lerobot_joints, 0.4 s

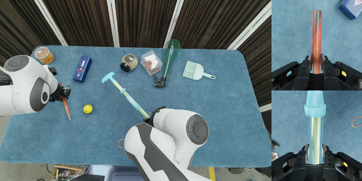R joints 13 -9 21 -160 55 170 69, 387 -45 147, 26 28 -92, -74 67 0, 26. L joints 37 8 -20 -143 6 151 -63, 451 384 93, 0 0 -100, 51 -86 0, 18. Camera 240 13 813, 38 2 -93, 9 -100 2
{"right_j1.pos": 12.9, "right_j2.pos": -9.0, "right_j3.pos": 20.8, "right_j4.pos": -160.3, "right_j5.pos": 54.8, "right_j6.pos": 169.6, "right_j7.pos": 68.6, "right_grip.pos": 31, "left_j1.pos": 37.5, "left_j2.pos": 8.3, "left_j3.pos": -20.5, "left_j4.pos": -143.2, "left_j5.pos": 6.3, "left_j6.pos": 150.9, "left_j7.pos": -63.3, "left_grip.pos": 21}

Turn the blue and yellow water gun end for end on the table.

{"right_j1.pos": 12.9, "right_j2.pos": -9.0, "right_j3.pos": 20.8, "right_j4.pos": -160.3, "right_j5.pos": 54.8, "right_j6.pos": 169.6, "right_j7.pos": 68.6, "right_grip.pos": 0, "left_j1.pos": 35.0, "left_j2.pos": 18.3, "left_j3.pos": -17.0, "left_j4.pos": -138.4, "left_j5.pos": 12.6, "left_j6.pos": 155.5, "left_j7.pos": -68.2, "left_grip.pos": 0}
